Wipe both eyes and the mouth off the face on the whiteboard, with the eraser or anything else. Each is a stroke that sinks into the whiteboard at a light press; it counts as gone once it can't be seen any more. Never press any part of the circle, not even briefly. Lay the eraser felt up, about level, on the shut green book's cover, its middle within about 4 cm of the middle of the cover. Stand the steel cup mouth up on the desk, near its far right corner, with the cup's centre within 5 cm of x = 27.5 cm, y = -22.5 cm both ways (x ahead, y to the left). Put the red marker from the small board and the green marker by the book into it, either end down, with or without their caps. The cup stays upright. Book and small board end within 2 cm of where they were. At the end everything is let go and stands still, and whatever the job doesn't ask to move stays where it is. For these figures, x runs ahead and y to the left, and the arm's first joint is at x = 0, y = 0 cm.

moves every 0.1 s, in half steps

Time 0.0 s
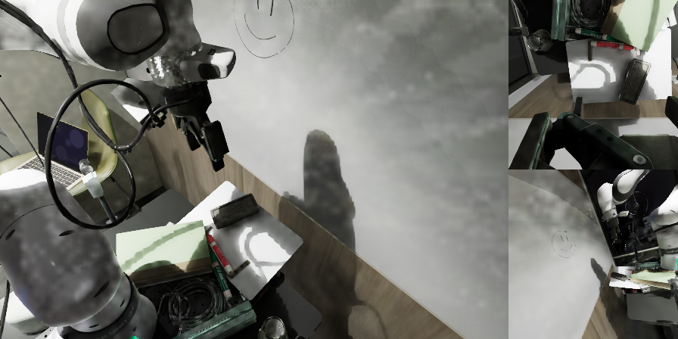C544 R477607361515599493441514579089e391530273

R518518486497504510491
R539536474495510519491
R553546465492512524493
R568554459490514530500
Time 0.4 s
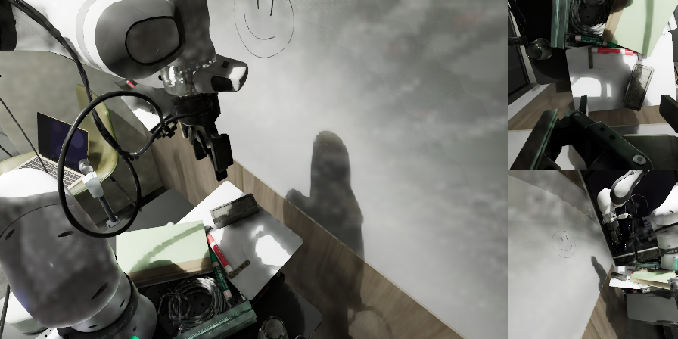C544 R480611357507599492444511582079e394527276

R578556457489514532500
R576550464489512532500
R580550463487512533500
R582552462487512533500
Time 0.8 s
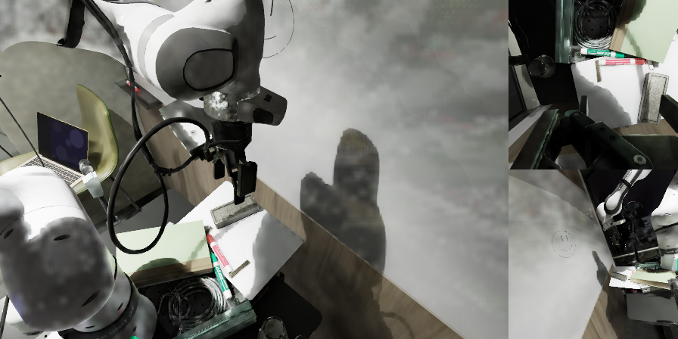C544 R488620351491599488449505586079e405518287

R578550463486512531500
R579554461488512530500
R578556457488512530500
R577558455488510530500
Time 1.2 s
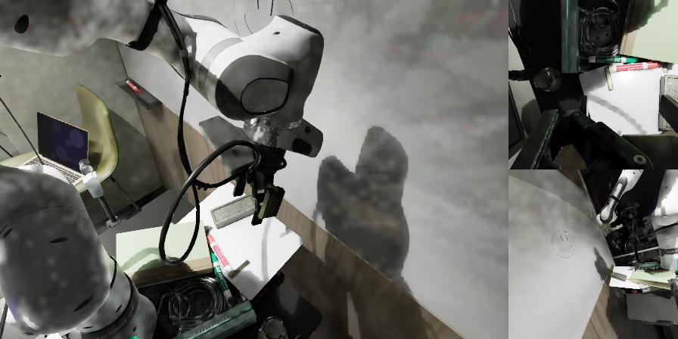C544 R496628345475596485455502589079e420512298

R576562451489510532500
R572564448487510533500
R568564448487512533500
R563564448488512535500
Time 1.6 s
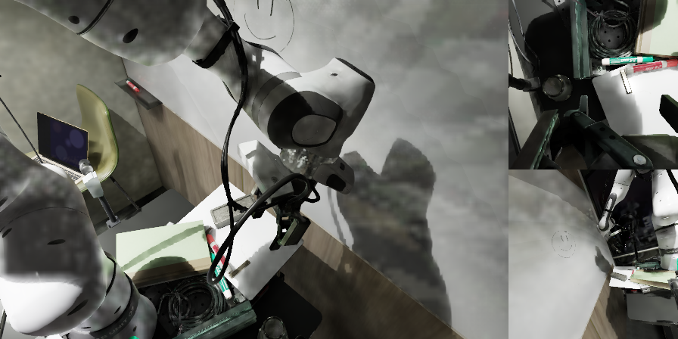C544 R505638338462591483461501592079e438511308

R559564447490512534500
R555564449491512533500
R552564452492512535500
R550566453494514534500
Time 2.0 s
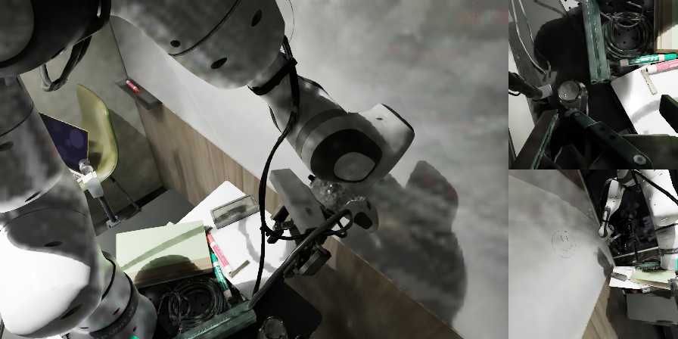C544 R511648329449584480466501594079e456516316

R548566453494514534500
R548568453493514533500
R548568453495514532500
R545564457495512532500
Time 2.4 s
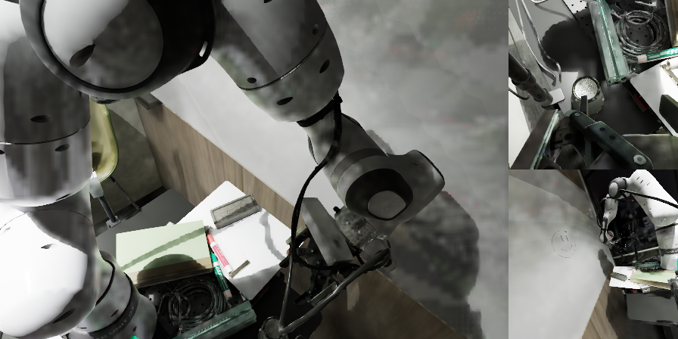C544 R517659321437576481472501596079e472524322

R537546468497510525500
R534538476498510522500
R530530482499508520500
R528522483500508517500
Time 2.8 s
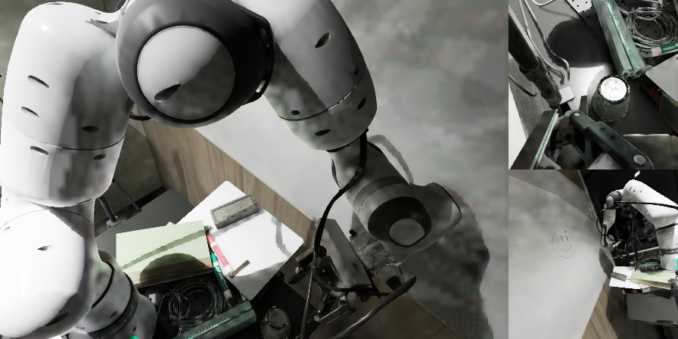C544 R520666316430569481475502597079e484533324

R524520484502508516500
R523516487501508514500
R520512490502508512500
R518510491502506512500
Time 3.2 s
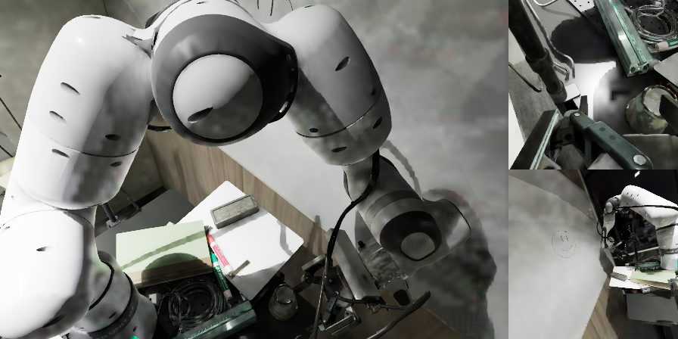C544 R523669314427566481477502597079e489538325

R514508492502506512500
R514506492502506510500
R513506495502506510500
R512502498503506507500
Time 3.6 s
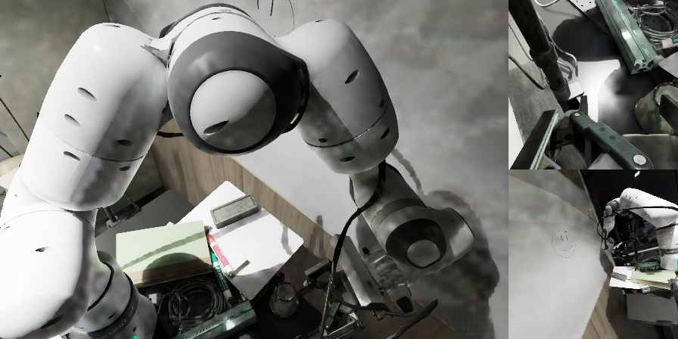C544 R524671312425564482478502597079e492541325

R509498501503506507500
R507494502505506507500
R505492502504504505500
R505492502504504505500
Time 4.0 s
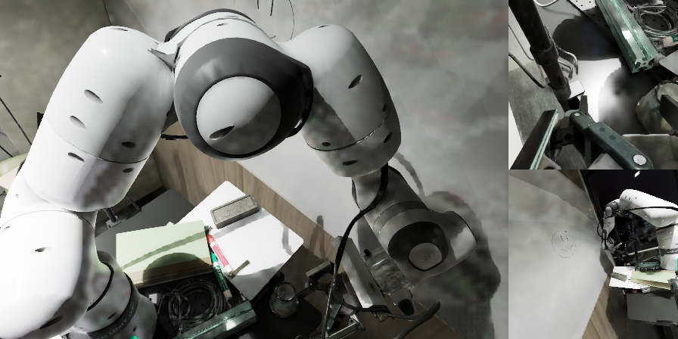C544 R524672312424563482478502598079e493542325

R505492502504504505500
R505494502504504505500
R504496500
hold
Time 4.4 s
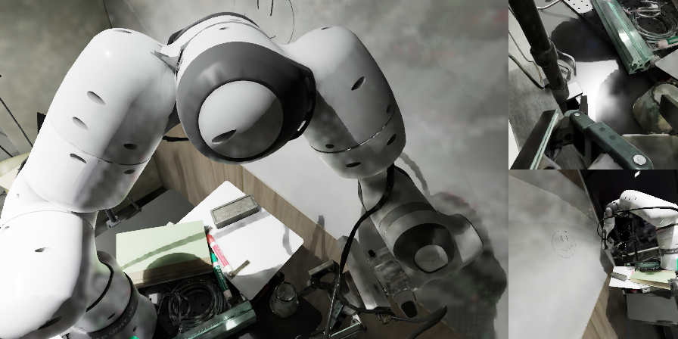C544 R525671312423562485480499598079e493543324

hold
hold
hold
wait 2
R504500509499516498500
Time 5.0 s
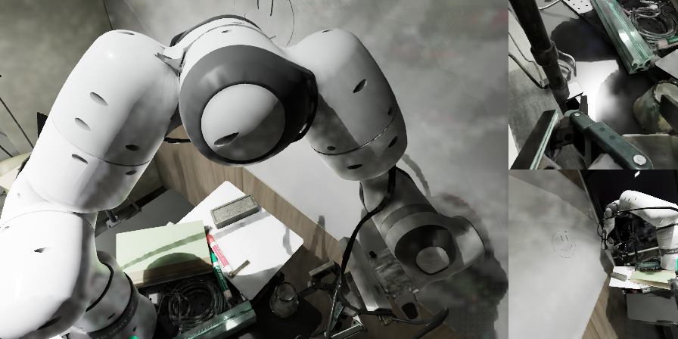C544 R525671313422561485481499598079e494544324

R509500518499532498500
R514498520497546499500
R518500519496556500500
R520502518496558501500
